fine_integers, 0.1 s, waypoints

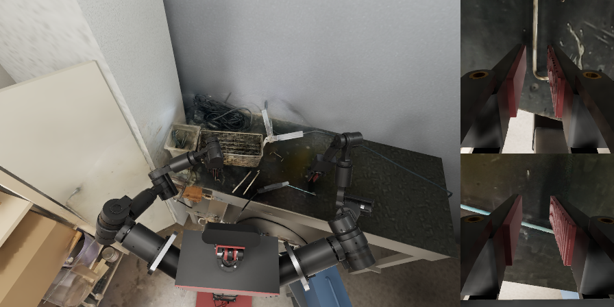R 438 -429 92, -2 3 -100, -2 -100 -2, 25. L 446 106 43, 6 -1 -100, 9 -100 1, 19. Camera -187 6 1314, 52 2 -85, 7 -100 2
43832,-42927,9208,-31162,288,373,2478,44646,10634,4328,31299,1345,884,1864

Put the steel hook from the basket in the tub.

43884,-42910,9195,-31160,207,340,2428,44844,10844,3814,31338,1247,911,2300
